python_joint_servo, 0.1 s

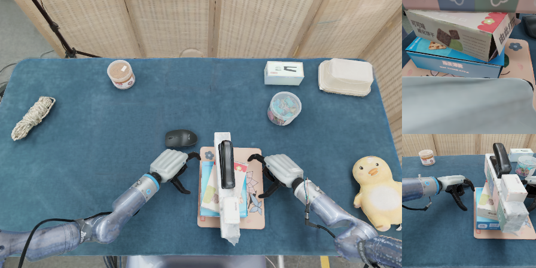R joints 42 -82 0 -71 -85 43 29, 396 -191 24, -21 81 -55, 97 24 -3, 104, tips -34 66 138, -40 155 144, -43 71 94, -50 77 71, -59 81 52. L joints -48 -100 -21 -78 51 32 23, 400 10 29, -20 -63 -75, 96 -27 -3, 98, tips -12 68 141, -5 153 151, 13 75 101, 26 80 83, 41 83 71. Camera 230 -24 836, 36 1 -93, 2 -100 -1
right.servo_j([0.729, -1.432, -0.005, -1.237, -1.485, 0.747, 0.500])
right.gripper.move(0.104)
right.move_thumb(-0.034, 0.066, 0.138)
right.move_index(-0.040, 0.155, 0.144)
right.move_middle(-0.043, 0.071, 0.094)
right.move_ring(-0.050, 0.077, 0.071)
right.move_little(-0.059, 0.081, 0.052)
left.servo_j([-0.842, -1.751, -0.373, -1.360, 0.890, 0.566, 0.399])
left.gripper.move(0.098)
left.move_thumb(-0.012, 0.068, 0.141)
left.move_index(-0.005, 0.153, 0.151)
left.move_middle(0.013, 0.075, 0.101)
left.move_ring(0.026, 0.080, 0.083)
left.move_little(0.041, 0.083, 0.071)

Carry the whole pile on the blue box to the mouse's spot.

right.servo_j([0.738, -1.469, 0.000, -1.208, -1.505, 0.762, 0.543])
left.servo_j([-0.847, -1.801, -0.397, -1.313, 0.939, 0.551, 0.345])
left.gripper.move(0.104)
